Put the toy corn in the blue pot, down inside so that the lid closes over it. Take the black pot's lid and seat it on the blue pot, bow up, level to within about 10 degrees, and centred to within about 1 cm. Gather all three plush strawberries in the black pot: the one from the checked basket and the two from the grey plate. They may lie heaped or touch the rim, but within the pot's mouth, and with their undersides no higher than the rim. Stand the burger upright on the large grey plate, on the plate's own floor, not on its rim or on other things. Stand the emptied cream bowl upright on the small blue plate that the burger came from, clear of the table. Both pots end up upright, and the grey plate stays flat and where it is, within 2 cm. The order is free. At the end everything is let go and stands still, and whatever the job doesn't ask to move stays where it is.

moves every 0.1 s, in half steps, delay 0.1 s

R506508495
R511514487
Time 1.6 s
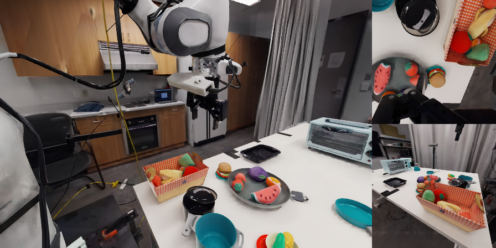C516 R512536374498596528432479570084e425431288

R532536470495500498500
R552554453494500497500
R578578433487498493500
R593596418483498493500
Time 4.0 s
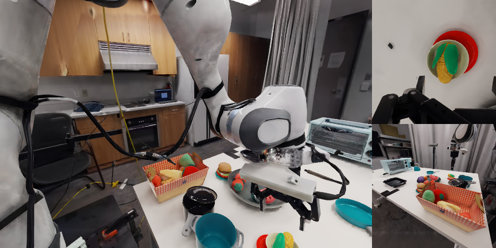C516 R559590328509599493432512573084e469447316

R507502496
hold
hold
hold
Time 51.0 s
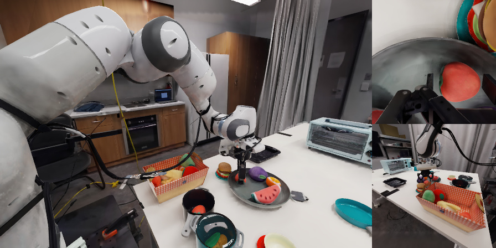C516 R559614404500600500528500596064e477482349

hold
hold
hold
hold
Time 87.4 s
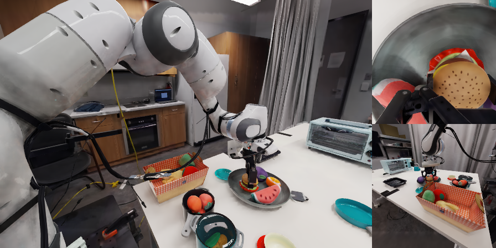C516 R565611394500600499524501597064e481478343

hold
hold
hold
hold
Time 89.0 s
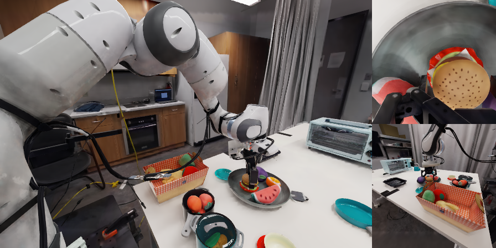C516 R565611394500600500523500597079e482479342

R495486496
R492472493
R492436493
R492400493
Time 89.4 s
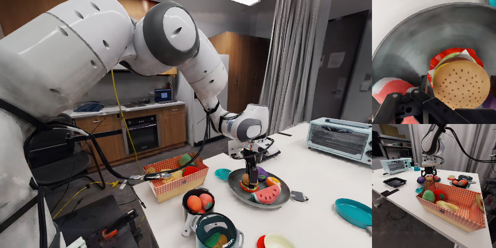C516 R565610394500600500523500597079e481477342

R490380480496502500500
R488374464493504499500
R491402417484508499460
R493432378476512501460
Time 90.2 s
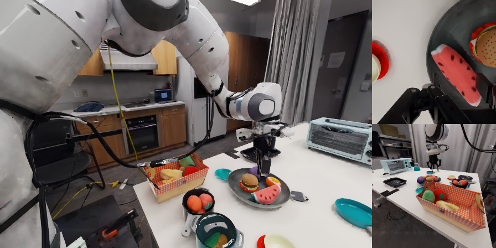C516 R568591372497599485529515594044e477466337

R480522332462522497488
R483520351469518496500
R487516389478512496500
R490512420484508495500
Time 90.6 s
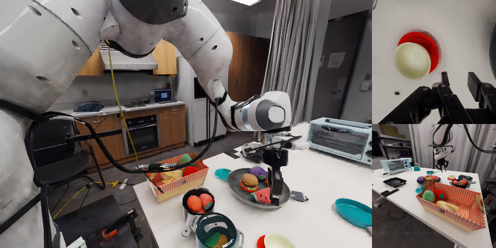C516 R566595348494595468537531587028e477465336

R494506454490506494500
R495502478495504494500
R499500489496504493500
R498498492496502493500
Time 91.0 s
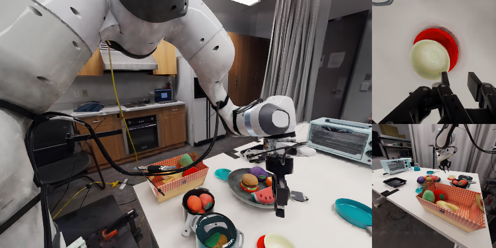C516 R566597341493593465539535585028e477465336

R500498491496502493500
R500498491496502493500
R501500493499502494500
hold
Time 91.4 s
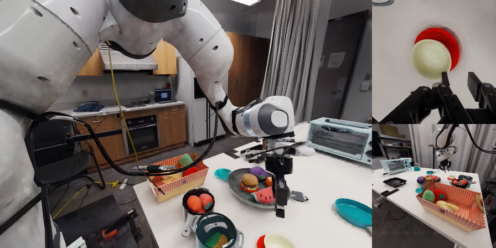C516 R566597340494593463540536584028e476465336

hold
hold
R498494501
R496494502
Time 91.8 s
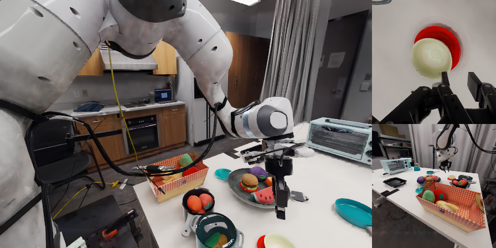C516 R566597340495593463541535584028e476465336

R496494502
R496496502
hold
hold
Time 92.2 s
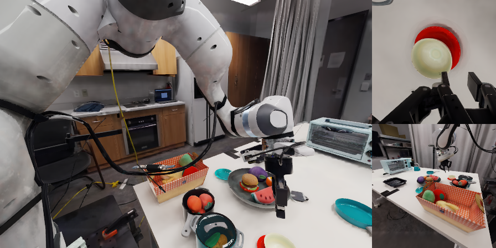C516 R565596340495593464541535584028e476465336

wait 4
R509512500
R518522500502500504500
R513546491502502508500
R509572482505504513500
R507582478505504513500
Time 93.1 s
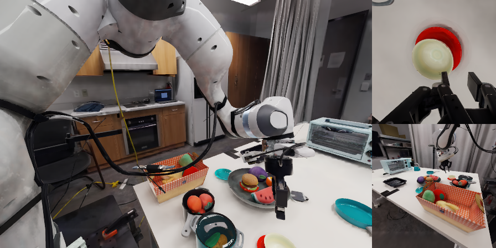C516 R565599338494593463541536584028e477466336

R508584480506502511500
R512572489505500509500
R512558498505498506500
R503546501506498503500
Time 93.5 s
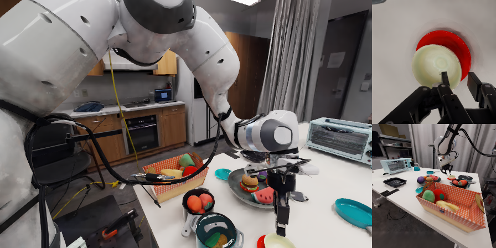C516 R564608334490592463542538583028e481470336

R494538501506498503500
R494528501506498503500
R496522502506498503500
R500516504506498503500
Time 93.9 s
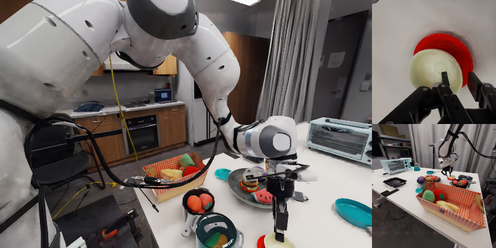C516 R563611333490592463541538583028e481472337

R503514505506498503500
R503514505506498503500
R503514505506498503500
R502512504506500503500
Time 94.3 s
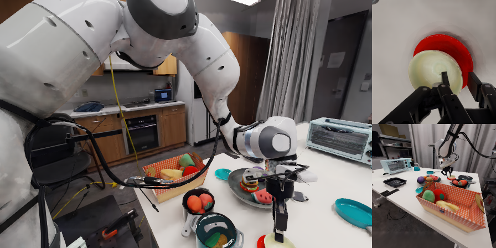C516 R563611334489593464541537584028e482472337

R503510501
R504508500
R505504502
R506502503
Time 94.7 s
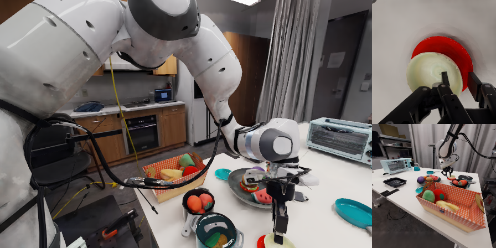C516 R562612333488593466540536584028e482472336

R505500504
R504500503
hold
hold
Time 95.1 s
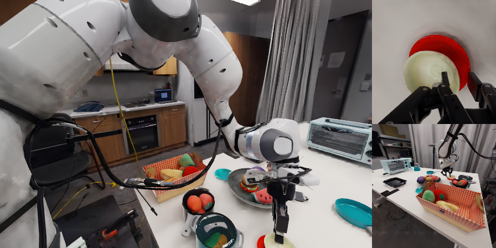C516 R563613334489594466540535585028e483473336

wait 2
R497498499
R497498499
R497498499
R497498499
R497498499
R497498499498500501472
R497498499498500501472
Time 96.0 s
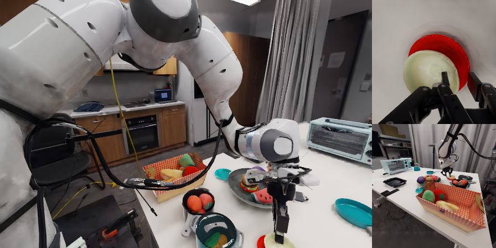C516 R563613334489593466540535584025e483473336

R497498499498500501475
R499498498498500501484
R499498498497500499494
hold
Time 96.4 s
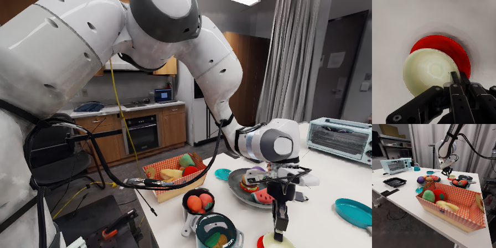C516 R563613334488593466540536584004e483473336

hold
hold
hold
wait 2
R501498497
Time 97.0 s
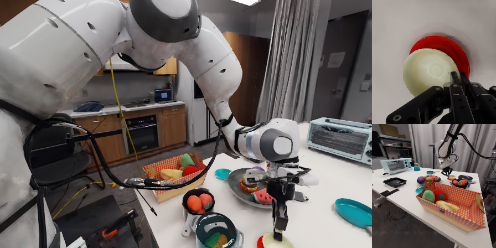C516 R563613334488593466540536584004e483473336

R497486499
R492476502
R493450531500496500497
R495424559503492501497
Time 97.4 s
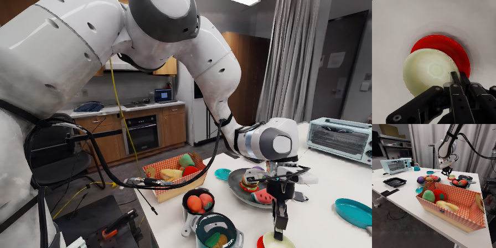C516 R563612335489593465540537584004e482472337

R488412603505484502497
R481410636505478502497
R468424659506470503497
R460440670506466503497
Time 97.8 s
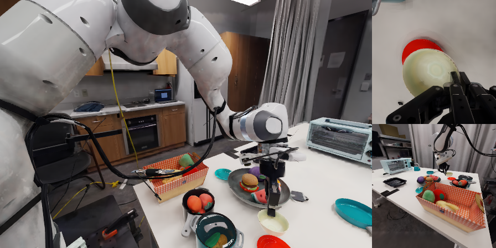C516 R562600352492593465531536588004e476469340

R455456670506462503497
R456464667505460504497
R460470665505458504497
R462474666505456506497
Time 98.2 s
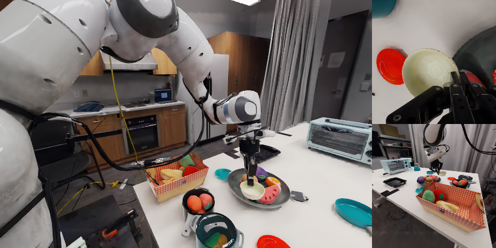C516 R554593379498594466515534593004e470468345

R467484671504454507497
R468494672501452506497
R472508675501454506497
R472518677500458504497
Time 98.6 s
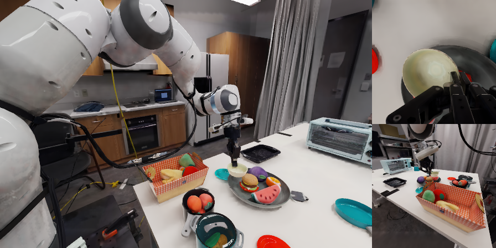C516 R547590404504594467494533594004e466473352

R478534660500464504497
R485546645500470504497
R497552603500476504497
R508552568502482504497
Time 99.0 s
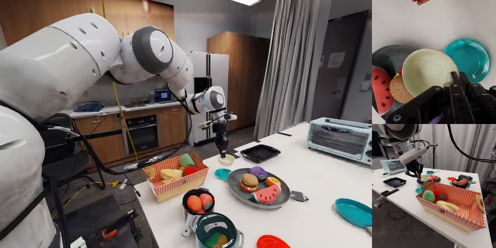C516 R540594425508594467481534592004e465485359

R517538536502488504497
R517520520503492505497
R515504512503494505497
R514496509505494504497
